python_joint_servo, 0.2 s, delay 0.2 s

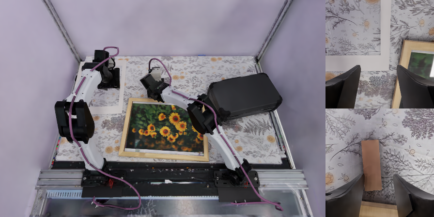R joints 44 144 117 -23 30 29, 479 71 28, 75 4 -66, 7 -100 2, 46. L joints -3 106 91 -48 -2 -4, 428 292 139, 47 1 -88, 3 -100 0, 56. Camera -176 8 954, 50 2 -86, 1 -100 -2
right.servo_j([0.771, 2.506, 2.040, -0.407, 0.518, 0.503])
right.gripper.move(0.046)
left.servo_j([-0.048, 1.851, 1.594, -0.831, -0.035, -0.068])
left.gripper.move(0.056)

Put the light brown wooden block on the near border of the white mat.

right.servo_j([0.720, 2.181, 1.757, -0.381, 0.453, 0.430])
